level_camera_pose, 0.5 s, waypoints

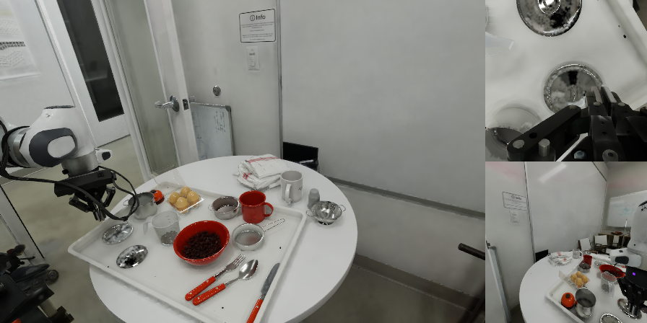R -485 480 643, -1 100 -3, -90 -3 -43, 2. Camera 598, -4 46 89, 100 9 0
R379620411499600497410497457002

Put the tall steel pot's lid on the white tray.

R379625418500600499410499456030
